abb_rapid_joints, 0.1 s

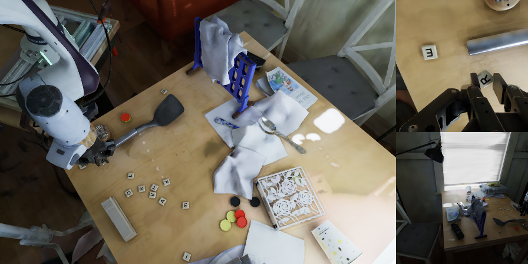R joints -62 22 15 -136 -15 158 17, 357 -352 44, 0 -1 -100, 76 65 0, 25. Camera 738 -534 820, -14 43 -89, 95 30 0
MoveAbsJ [-61.6,22.1,15.0,-136.1,-15.1,157.5,16.9], vmax, fine, tool0;
g_MoveTo 25.3;

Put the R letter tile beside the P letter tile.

MoveAbsJ [-61.5,22.2,18.0,-133.2,-15.8,154.2,9.7], vmax, fine, tool0;
g_MoveTo 0.4;
